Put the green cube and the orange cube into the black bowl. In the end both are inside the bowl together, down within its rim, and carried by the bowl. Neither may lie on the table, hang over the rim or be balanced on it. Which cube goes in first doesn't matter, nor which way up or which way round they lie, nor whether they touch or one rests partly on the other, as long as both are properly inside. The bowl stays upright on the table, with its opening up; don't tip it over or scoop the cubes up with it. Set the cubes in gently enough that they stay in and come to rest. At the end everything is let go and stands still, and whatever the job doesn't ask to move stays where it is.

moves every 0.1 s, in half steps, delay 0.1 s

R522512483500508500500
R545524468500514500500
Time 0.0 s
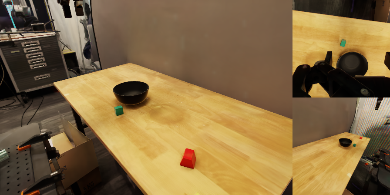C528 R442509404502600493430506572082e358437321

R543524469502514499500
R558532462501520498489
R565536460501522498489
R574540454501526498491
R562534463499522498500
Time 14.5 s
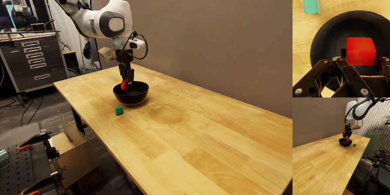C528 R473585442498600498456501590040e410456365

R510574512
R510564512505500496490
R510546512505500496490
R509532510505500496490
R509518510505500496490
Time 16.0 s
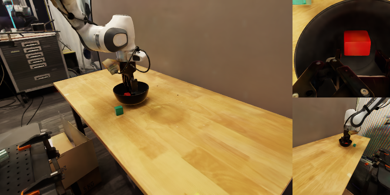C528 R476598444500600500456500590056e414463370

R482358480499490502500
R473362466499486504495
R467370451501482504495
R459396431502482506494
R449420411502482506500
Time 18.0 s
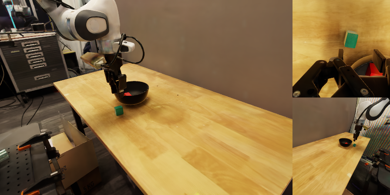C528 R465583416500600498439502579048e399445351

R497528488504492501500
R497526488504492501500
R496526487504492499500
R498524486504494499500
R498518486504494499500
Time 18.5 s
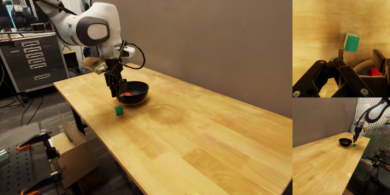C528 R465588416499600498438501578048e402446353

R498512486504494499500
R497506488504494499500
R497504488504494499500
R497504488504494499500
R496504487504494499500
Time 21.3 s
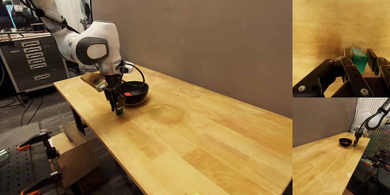C528 R462601413498600500435499576026e408451356

R521514508499498496475
R519490509499498498475
R517468508499498498475
R510432507499500498490
R504402501498502501490
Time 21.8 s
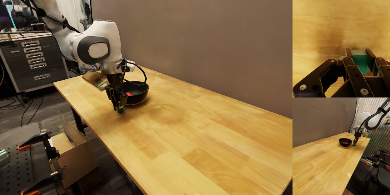C528 R464600414500600500434500575024e408451356

R498374499498504501490
R493360498499506502490
R488358503499508504490
R488362508499510504490
R497372524499510504490
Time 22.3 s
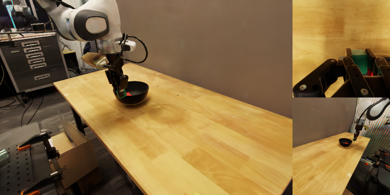C528 R468582415502600500436501577024e399444350

R505382538499510504490
R517408558499512504490
R523432572500514506490
R520460567500512506490
R524490576500512506490
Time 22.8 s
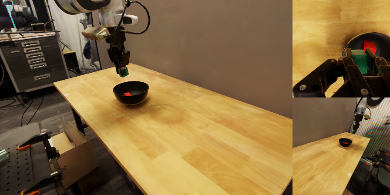C528 R472560422503600500439501579024e393442347

R529512585498512507490
R525520580498512507490
R530536581496512507490
R534546580495512506490
R531544570495510506490
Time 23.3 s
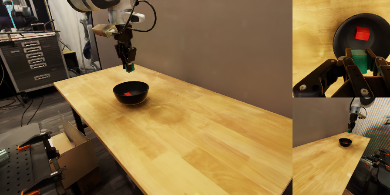C528 R477561434501600502442499581024e400446353

R527552563495510504490
R522554554495510504490
R519552544494510502490
R516544539496508501490
R513538532498508501490
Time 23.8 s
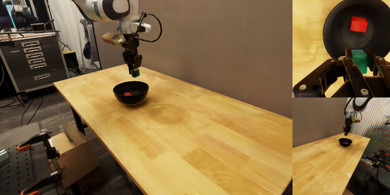C528 R482571442499600501445499583024e409453361

R510532526498506499490
R509528522498506499490
R506524519498506499490
R506522519499506496490
R507520517499506496490
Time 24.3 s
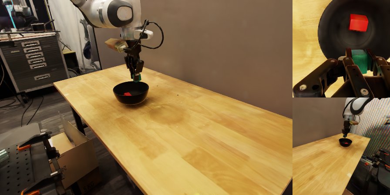C528 R483576444498600500445499584024e412457364

R507520517499506496490
R504518515499506496490
R504512515499506498490
R504506513499506498490
R504502513499506498490
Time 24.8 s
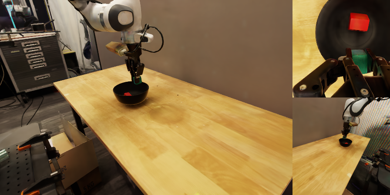C528 R483580444498600500446499584024e413459365

R504500513499506496490
R504500513499506498490
R501502512
R500502508
R501502504
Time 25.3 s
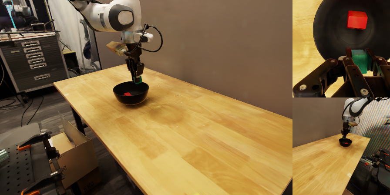C528 R483580446499600501448499585024e413459365

hold
hold
hold
hold
hold
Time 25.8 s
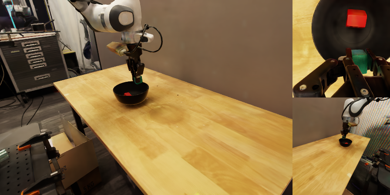C528 R484580447500600500448499586024e413460366

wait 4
R496514501
R497528503
R495548506
R496566509
R501576512
R503582512
R507574510
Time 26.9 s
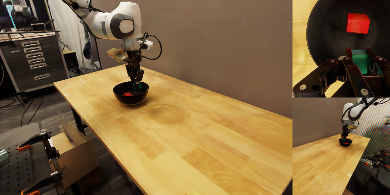C528 R482589446498600499448500585024e415463368

R509564510
R510548512
R510534512
R509520510
R509512510
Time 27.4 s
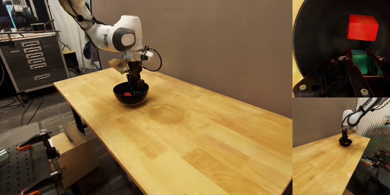C528 R482599446498600499448500585024e418468371

R509508508503500495516
R509508508501500496516
R509506508501500496516
R507504508503502497510
R506482507
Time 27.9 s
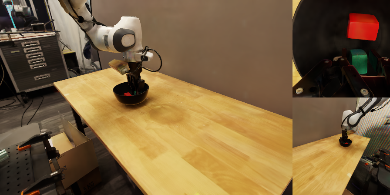C528 R482600447498600498447501585039e419469372

R506462505
R506422505501502498509
R500388500502502499509
R494358495500502500529
R490344495501500502522
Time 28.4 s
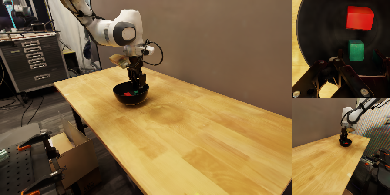C528 R485591448500600499448501585050e417466370

R484362494501500502532
R482388495503500503524
R480434495504500505516
R480468495502500506507
R480492495502500508500
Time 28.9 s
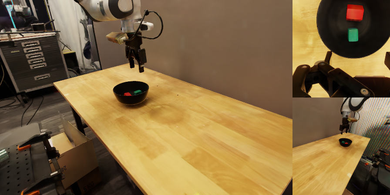C528 R485569448502600499448503585083e411457365

R482500497502500508500
R483500499504500505500
R484500501504500505500
R485500498
R489500497
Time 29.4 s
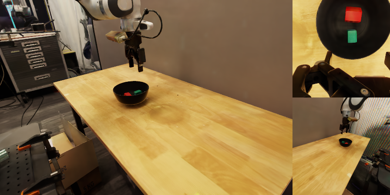C528 R484569448501600499449501586083e410457365

R492498494
R496496493
R498494494
R501494496
R501496498
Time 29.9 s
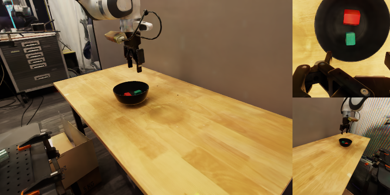C528 R483569448499600499448500586083e410457365

hold
hold
hold
hold
hold
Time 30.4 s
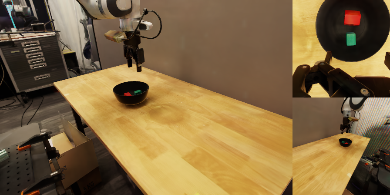C528 R483569447499600499448500585083e410456364

hold
hold
hold
hold
hold
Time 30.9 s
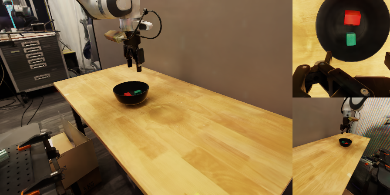C528 R483569447499600499448500585083e410456364

hold
hold
hold
hold
hold
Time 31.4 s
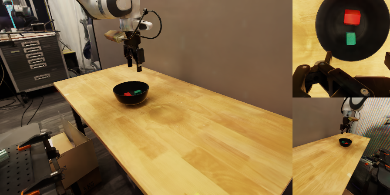C528 R483568447500600500448500585083e410456364

done
